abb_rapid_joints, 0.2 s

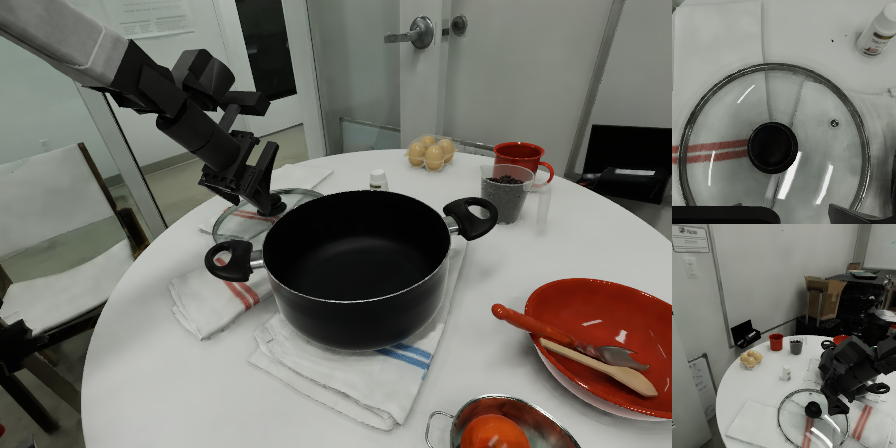R joints 15 145 99 -8 0 1, 536 142 84, 56 15 -81, 24 -97 -1, 74. Camera 332 -357 356, 52 66 -54, 73 -67 -11
MoveAbsJ [14.8,145.3,98.6,-8.0,0.2,0.8], vmax, fine, tool0;
g_MoveTo 74.0;

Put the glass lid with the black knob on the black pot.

MoveAbsJ [15.9,146.6,101.4,-7.3,0.2,0.3], vmax, fine, tool0;
